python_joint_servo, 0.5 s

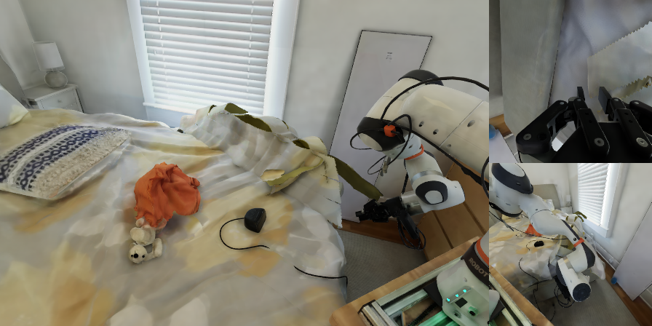R joints 18 77 -45 -127 126 86 -90, 422 -128 -48, 52 56 -64, 25 62 75, 28. Camera -68 646 712, 75 -35 -56, -40 -91 4
arm.servo_j([0.314, 1.348, -0.781, -2.224, 2.199, 1.502, -1.562])
arm.gripper.move(0.028)

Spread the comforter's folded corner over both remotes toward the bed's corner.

arm.servo_j([0.190, 1.307, -0.721, -2.084, 2.182, 1.594, -1.057])
arm.gripper.move(0.036)
